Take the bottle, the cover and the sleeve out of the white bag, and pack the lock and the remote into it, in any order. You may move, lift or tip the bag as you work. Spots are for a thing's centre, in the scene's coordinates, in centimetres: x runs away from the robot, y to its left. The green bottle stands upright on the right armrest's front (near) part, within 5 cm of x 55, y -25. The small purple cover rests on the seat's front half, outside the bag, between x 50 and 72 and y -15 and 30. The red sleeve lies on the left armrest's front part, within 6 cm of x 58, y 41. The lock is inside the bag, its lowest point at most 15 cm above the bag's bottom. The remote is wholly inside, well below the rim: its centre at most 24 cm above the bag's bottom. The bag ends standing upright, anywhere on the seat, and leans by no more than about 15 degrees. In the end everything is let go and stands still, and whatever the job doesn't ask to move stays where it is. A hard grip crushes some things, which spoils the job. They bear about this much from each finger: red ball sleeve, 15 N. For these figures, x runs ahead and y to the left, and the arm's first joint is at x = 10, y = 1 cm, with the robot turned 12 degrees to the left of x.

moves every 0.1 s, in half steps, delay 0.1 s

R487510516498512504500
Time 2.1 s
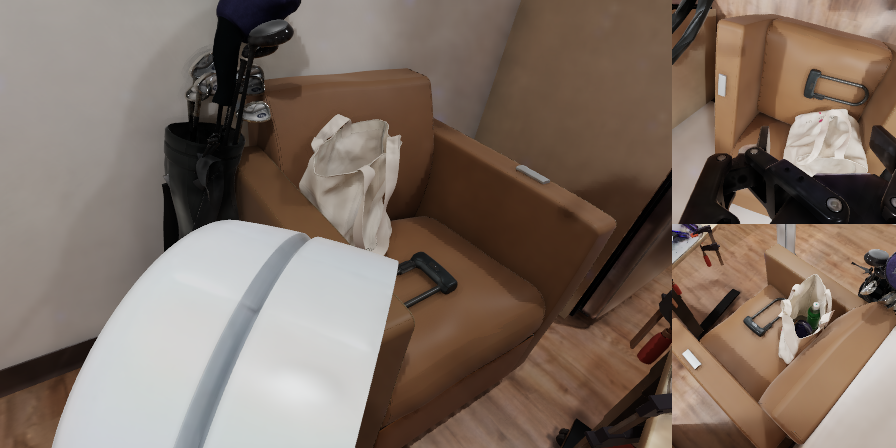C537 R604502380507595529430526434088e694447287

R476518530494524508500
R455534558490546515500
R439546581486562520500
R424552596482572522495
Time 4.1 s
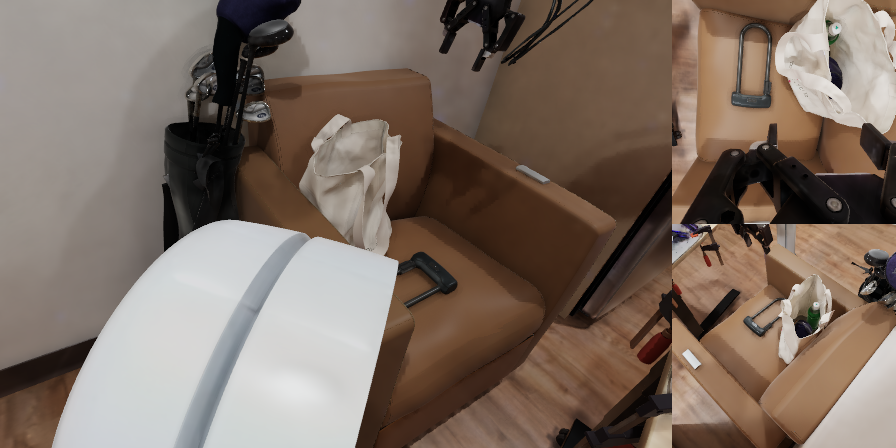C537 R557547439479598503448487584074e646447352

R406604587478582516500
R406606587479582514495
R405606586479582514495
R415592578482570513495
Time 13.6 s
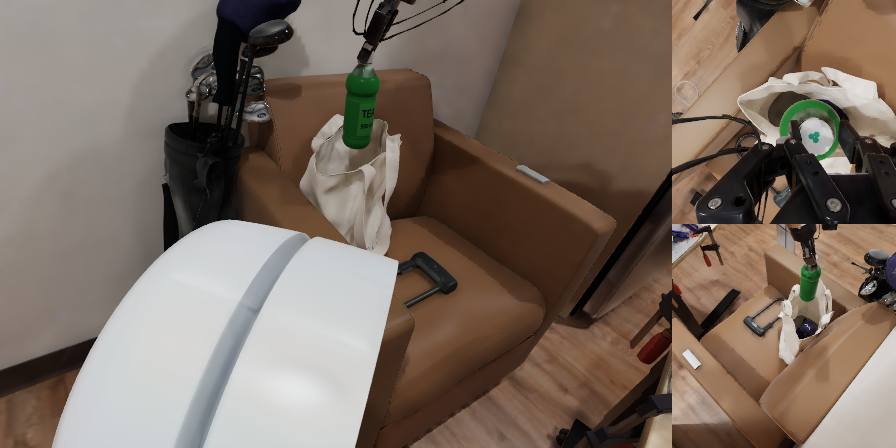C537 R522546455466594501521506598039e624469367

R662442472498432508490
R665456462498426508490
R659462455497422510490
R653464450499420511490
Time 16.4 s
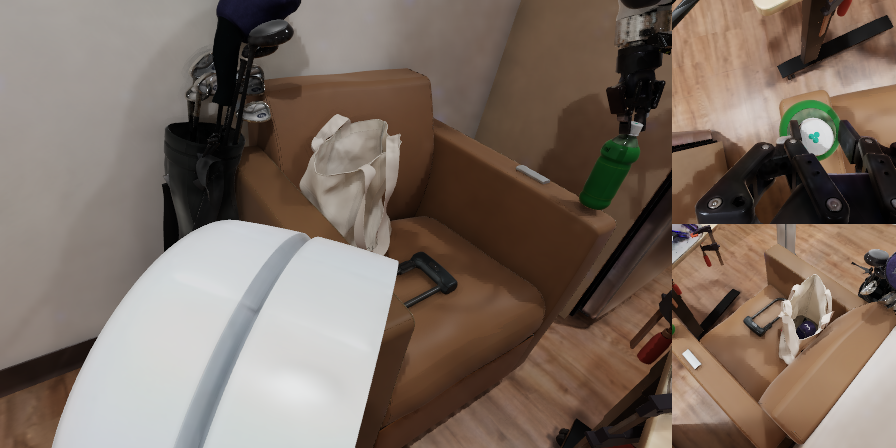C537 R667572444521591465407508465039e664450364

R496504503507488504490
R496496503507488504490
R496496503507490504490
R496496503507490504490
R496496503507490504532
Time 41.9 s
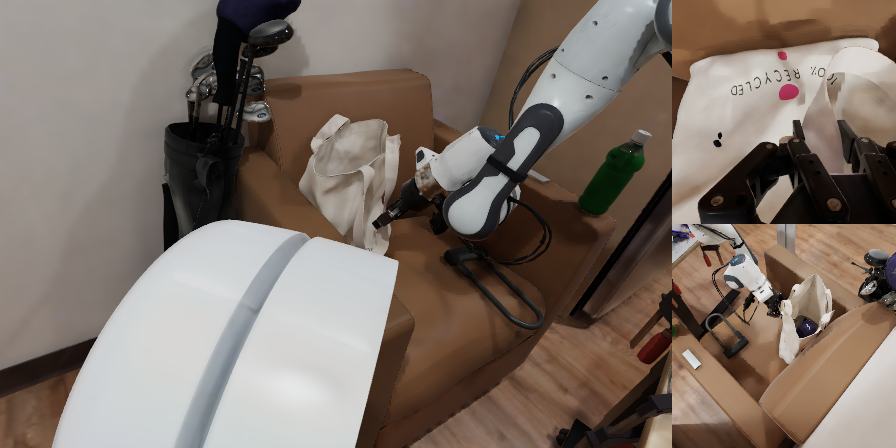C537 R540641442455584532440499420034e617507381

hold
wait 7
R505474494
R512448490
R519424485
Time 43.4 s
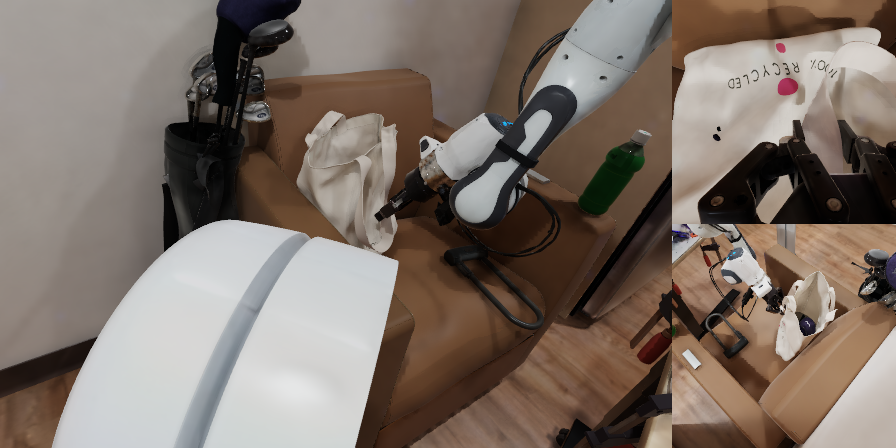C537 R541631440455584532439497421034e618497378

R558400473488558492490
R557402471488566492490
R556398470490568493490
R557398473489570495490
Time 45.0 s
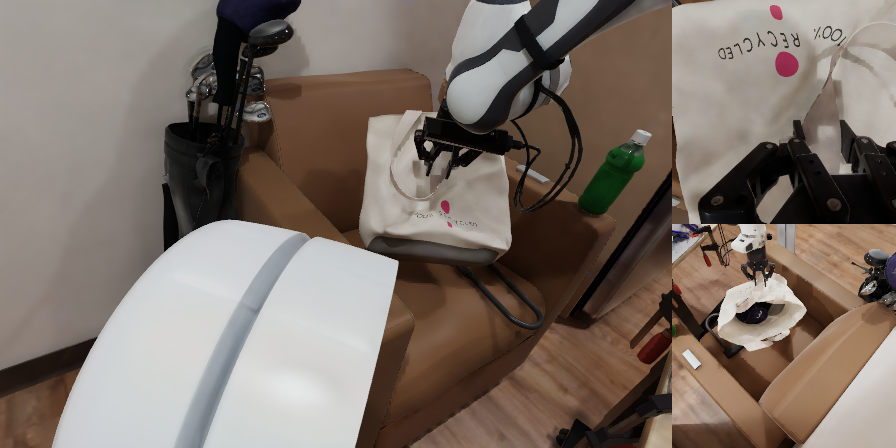C537 R563594427503597524403498523034e608465329

R507400477463556542490
R504400475463556542490
R502402474463556542490
R498406472466556541490
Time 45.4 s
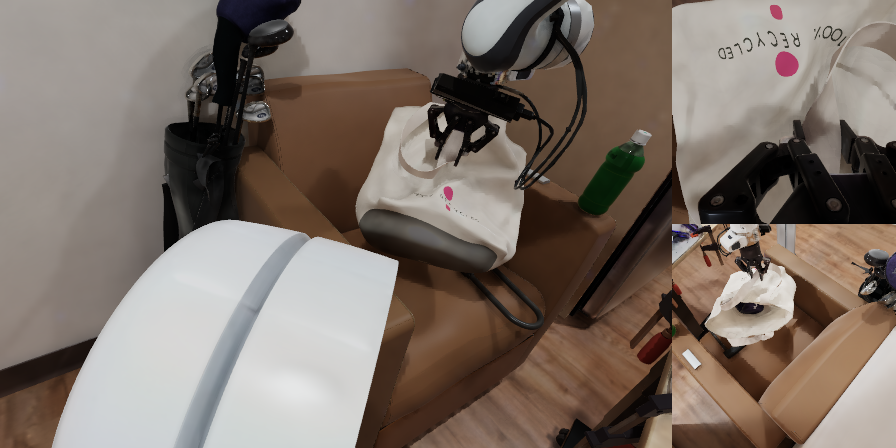C537 R565584425492599507412490546034e617457333

R497410471464556540490
R495416470464556540490
R494420472464556540490
R490418470466544545490
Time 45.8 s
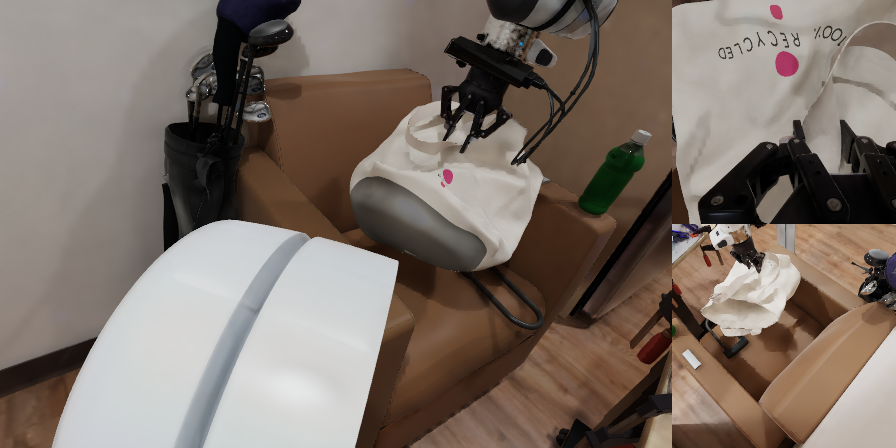C537 R565576422477597494426487566034e626451336

R488414467468532553490
R481414463471520562490
R477416461475510566490
R472422459476506569490
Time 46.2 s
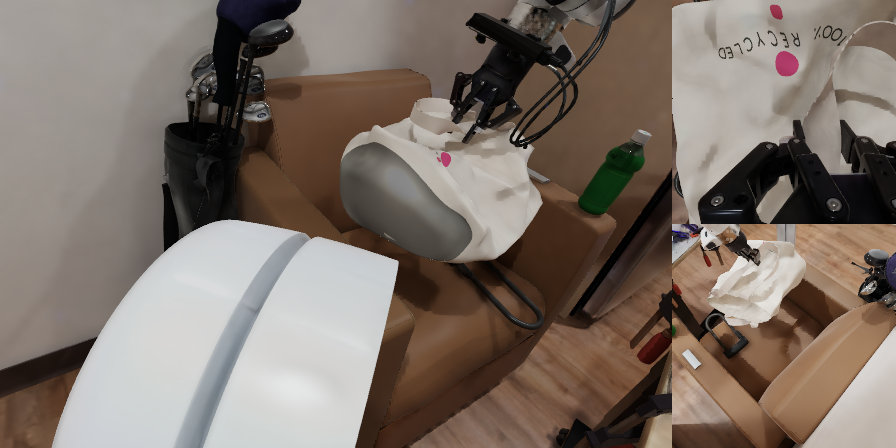C537 R562569417454588484437481575034e634447339

R466430460478504570490
R451442455478504565490
R438454450477506562490
R413472442477508554490
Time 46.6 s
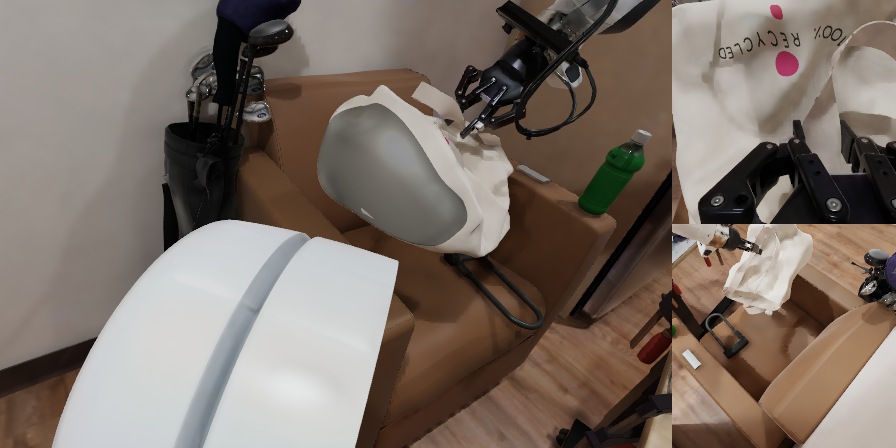C537 R556563409430566473442471576034e637446341

R393490437477510545490
R399504447480510535490
R411510459482510527490
R446504488489510517490
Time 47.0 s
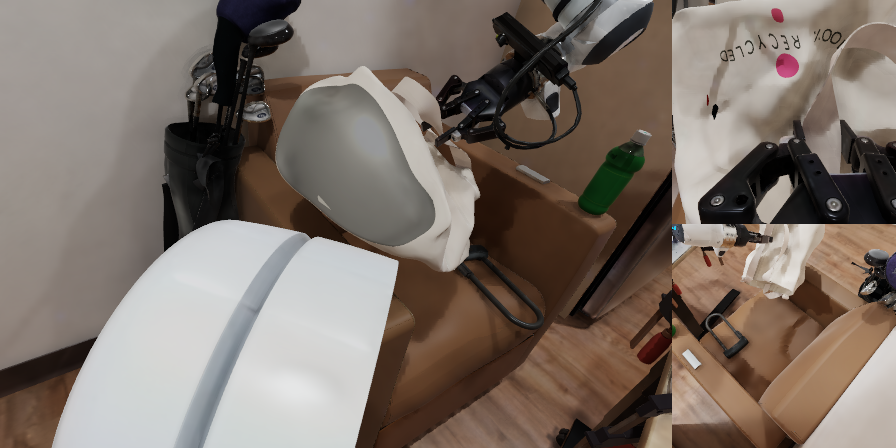C537 R541564396419549467448468579034e633448343

R470492514492510512490
R487480529495512509490
R494474533496512507490
R496474529496512507490
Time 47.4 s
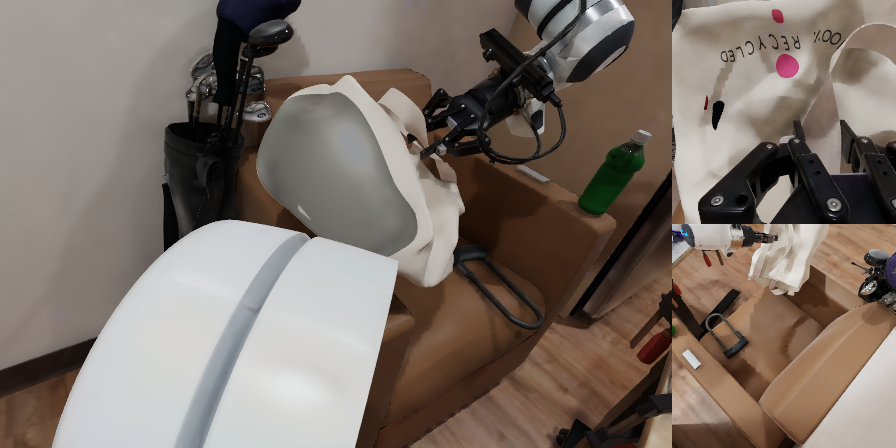C537 R538567395418546466449467579034e630450343

R496476525496510504490
R497480519496508504490
R499486511496506503490
R500490504
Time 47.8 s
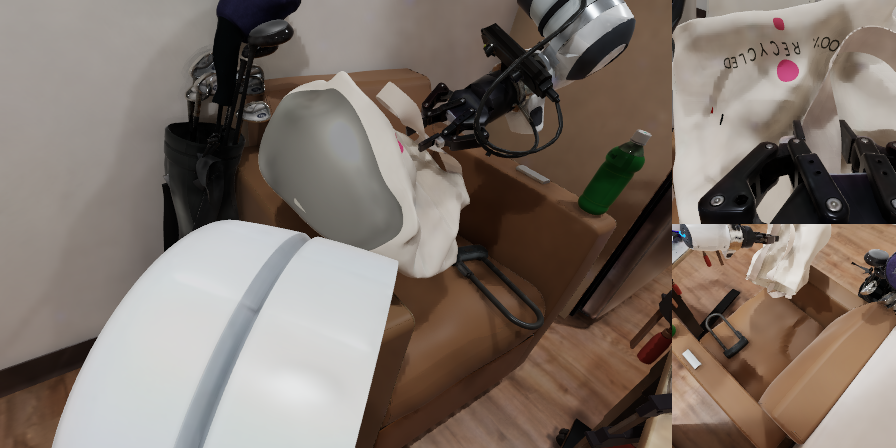C537 R538564398416544469452467581034e630450344

R501494498
R500494496
R502496496
R502496496
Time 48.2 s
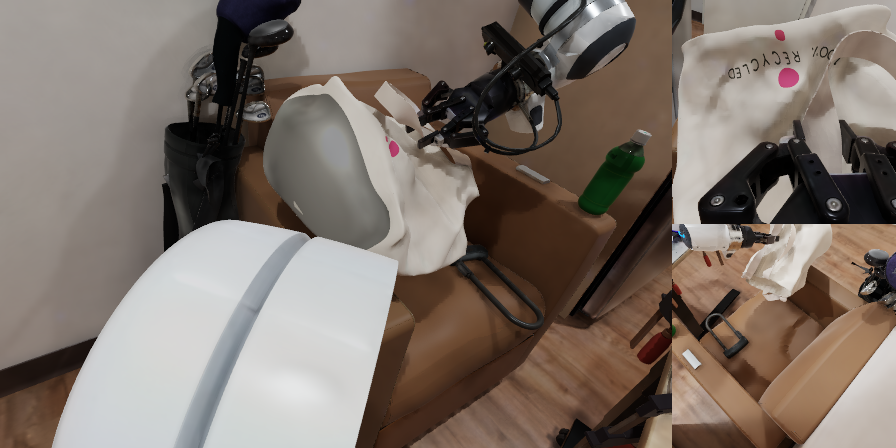C537 R537564399415543469453467582034e630450344

R503498495
R503500495
R503502495
R503504495
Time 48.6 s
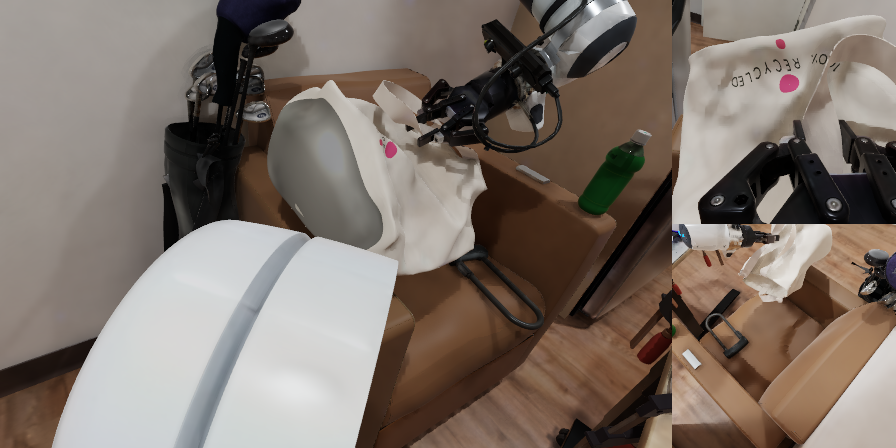C537 R537563399415543469454468582034e631450344

R502504496
R502502496
hold
hold
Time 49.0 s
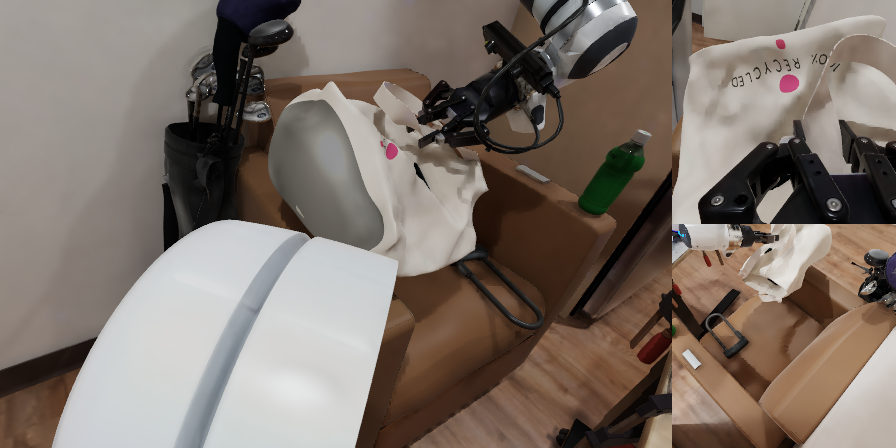C537 R537563398415543469453468582034e631450344

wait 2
R503502504
R503502504
R502502501
hold
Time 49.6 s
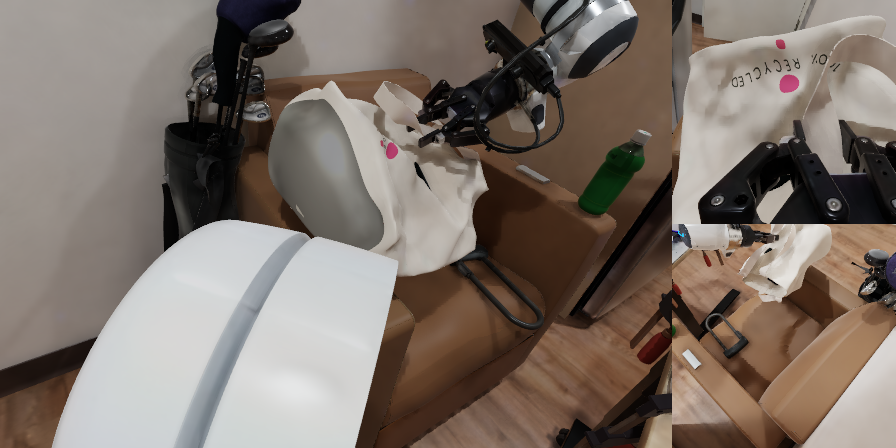C537 R538563398415543469454468583034e631450344

hold
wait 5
R509526505498502499490
R520550510495502497490
R528572516494504495490
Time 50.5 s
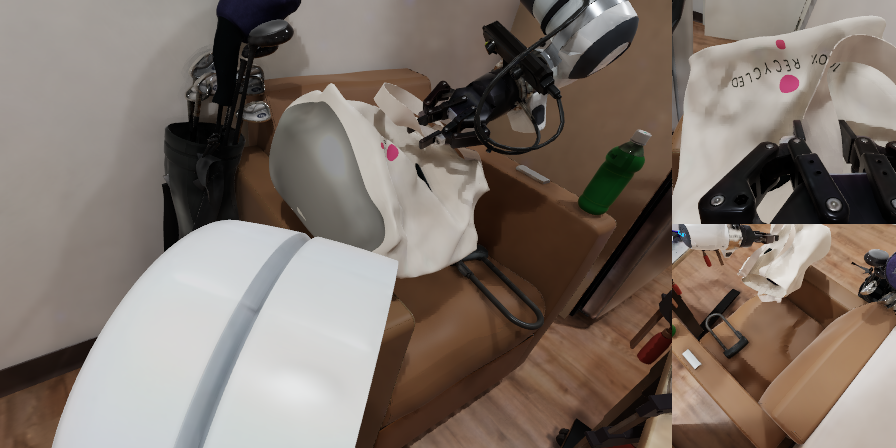C537 R539565398416544469453469583034e630451344

R533588523493504496490
R536588532496506491490
R536582534498508486490
R535572538503510481490
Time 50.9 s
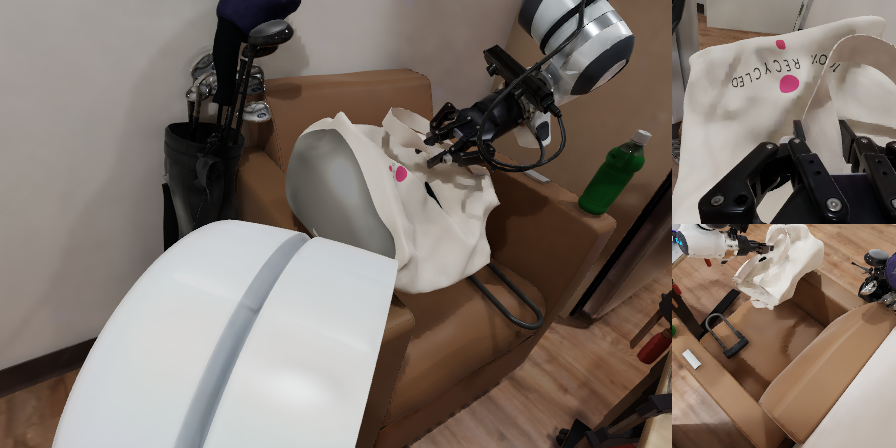C537 R545576400418549470454474585034e627453346

R537566541506512476490
R538564540506514471490
R543564535505514469490
R543572531506514467490
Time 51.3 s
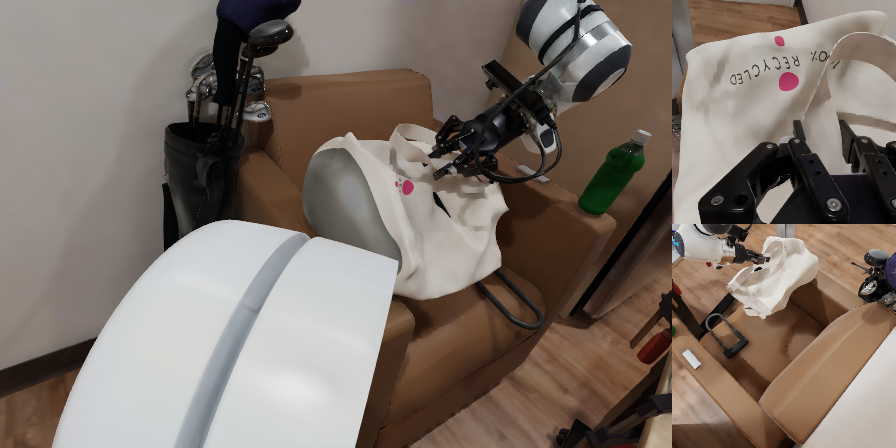C537 R551583406423560478457476587034e626454347

R545576527506512465490
R533564519505508473490
R528562516503508477490
R524560514502508479490
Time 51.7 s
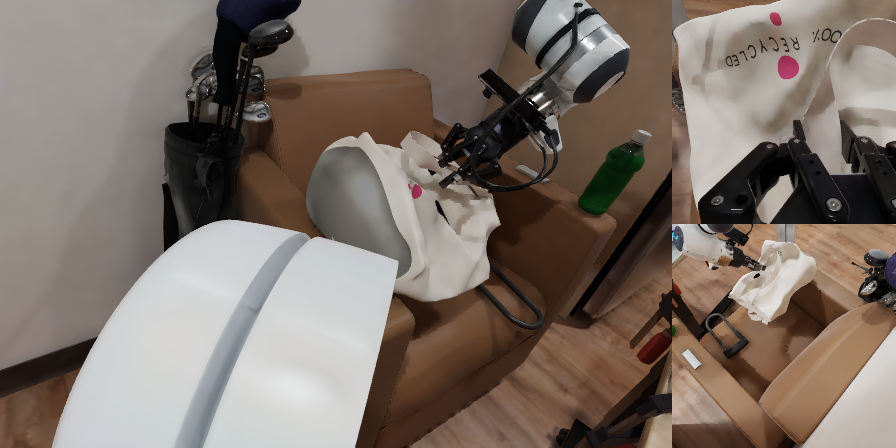C537 R556590409430569484459479589033e624455346

R524562514503508477490
R521560513502506479490
R516556513503504481490
R509548509501502485490
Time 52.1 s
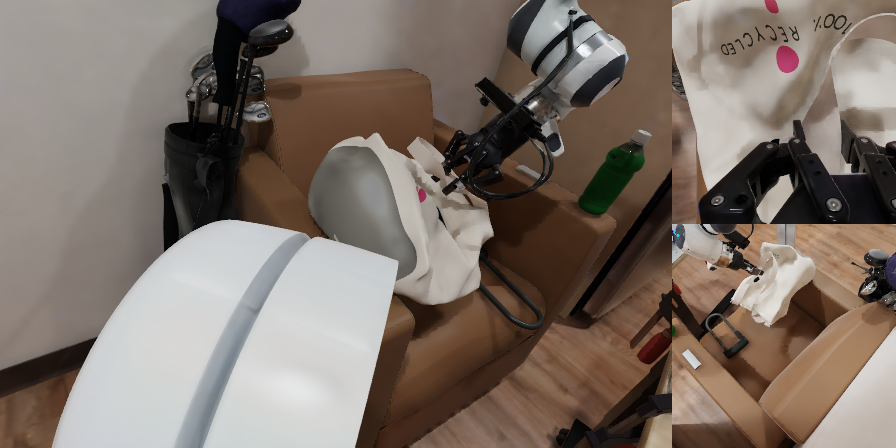C537 R559594410435575488461480590033e623456345

R507546508500502487490
R506546510500502487490
R506546510501502485490
R505548512503502486490
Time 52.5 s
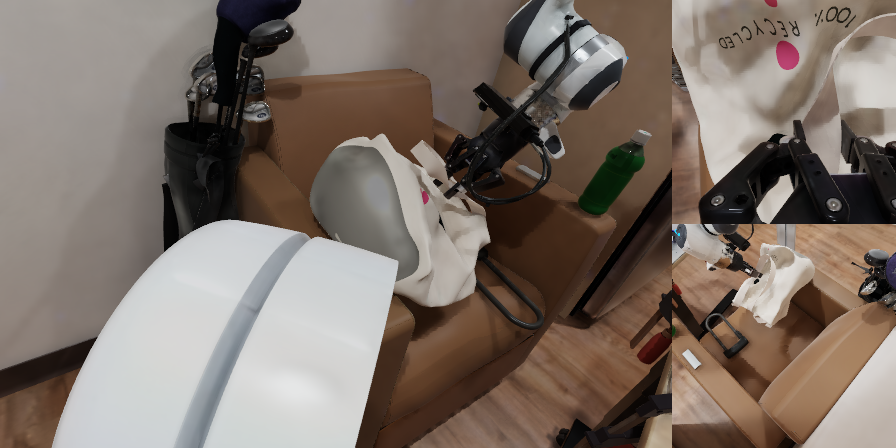C537 R561597411438578489461481590033e621457345

R505546512502502487490
R502540510501502489490
R498536508500502491490
R496532507499500493490
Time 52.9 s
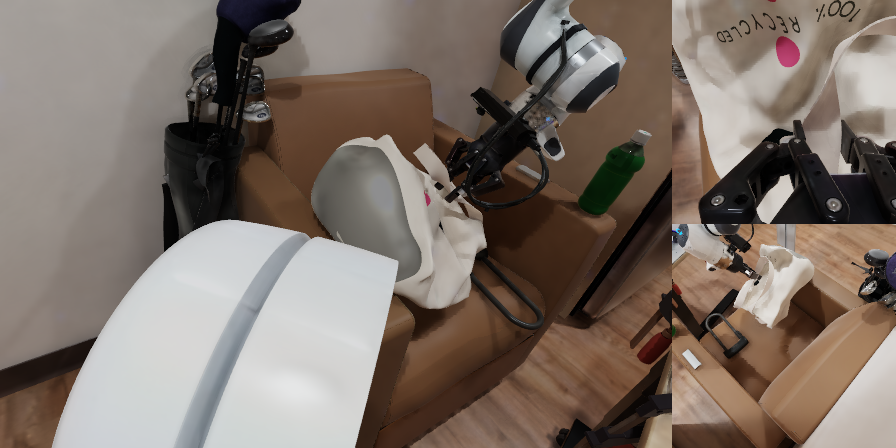C537 R562599411440580491462482591033e620457345

R496530507
R495528506
R495528506
R495526506
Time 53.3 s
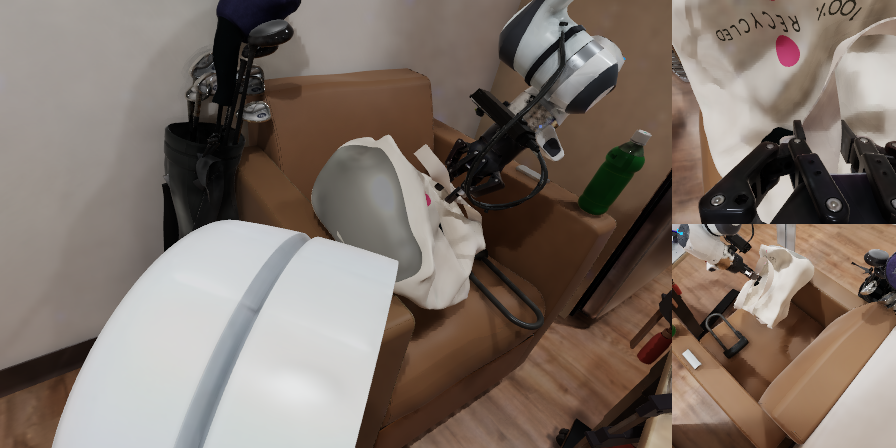C537 R562600412441580491461482591033e619458345

R494520504
R493514501
R493504496
R492498494
